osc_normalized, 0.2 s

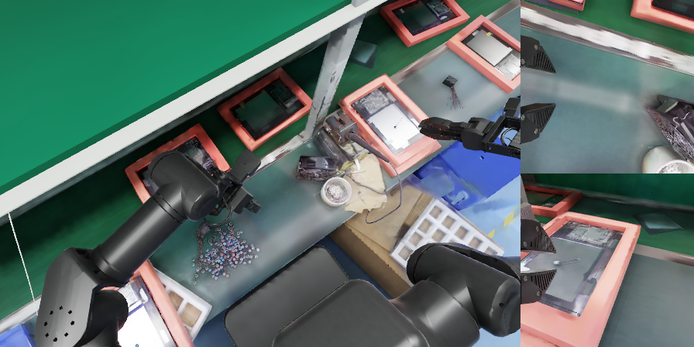R 267 -667 109, 74 18 -65, -61 -25 -76, 20. L 382 -58 110, -1 -26 -97, -97 -23 7, 37. Camera 207 20 924, 26 -18 -95, -56 -83 0

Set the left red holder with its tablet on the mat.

[0.000, 0.000, 0.000, 0.000, 0.000, 0.000, 0.63, 0.125, 0.108, -0.029, 0.053, 0.004, -0.044, 0.29]
